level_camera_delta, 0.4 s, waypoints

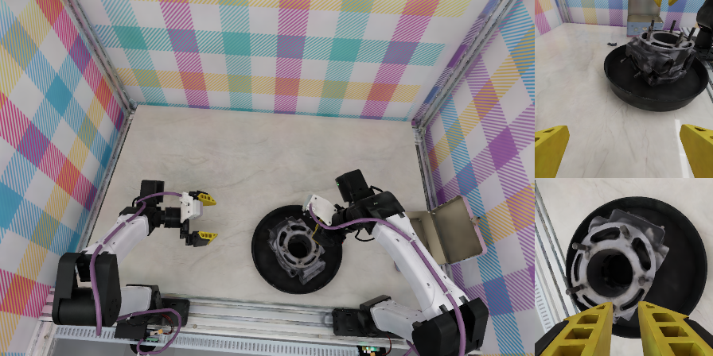R 145 818 284, -47 88 6, 43 18 88, 20. L -145 868 341, 93 35 11, 12 -1 -99, 93. Camera 1000, 1 88 48, 100 -1 0

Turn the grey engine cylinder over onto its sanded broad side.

R495493515534472531501 L500500500500500500501
